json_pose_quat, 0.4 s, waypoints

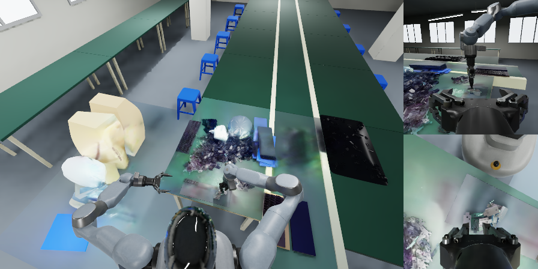R 449 -171 28, -2 10 -99, -18 98 11, 29. L 438 193 183, 0 -99 -17, -100 0 0, 103. Camera -45 -37 1284, 64 2 -77, 1 -100 -2
{"right": {"position": [0.449, -0.171, 0.028], "rotation": [0.007, 0.089, -0.995, -0.053], "gripper": 0.029}, "left": {"position": [0.438, 0.193, 0.183], "rotation": [0.453, 0.542, -0.541, 0.456], "gripper": 0.103}}

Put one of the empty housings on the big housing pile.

{"right": {"position": [0.449, -0.171, 0.020], "rotation": [0.007, 0.090, -0.995, -0.051], "gripper": 0.028}, "left": {"position": [0.438, 0.192, 0.183], "rotation": [0.453, 0.540, -0.547, 0.452]}}
